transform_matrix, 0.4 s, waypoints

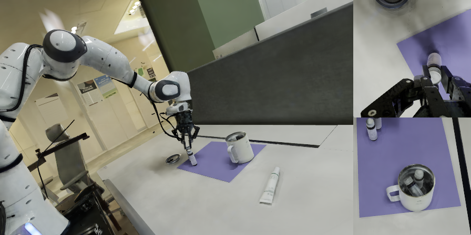R 598 72 88, -28 6 -96, 86 -42 -28, 22. Camera 180 -693 407, 48 86 -19, 77 -51 -39
matrix: 0.416 0.864 -0.283 0.598 0.907 -0.416 0.063 0.072 -0.063 -0.282 -0.957 0.088; gripper: 0.022

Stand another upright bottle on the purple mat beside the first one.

matrix: 0.421 0.883 -0.207 0.595 0.906 -0.418 0.057 0.068 -0.037 -0.212 -0.977 0.080; gripper: 0.000
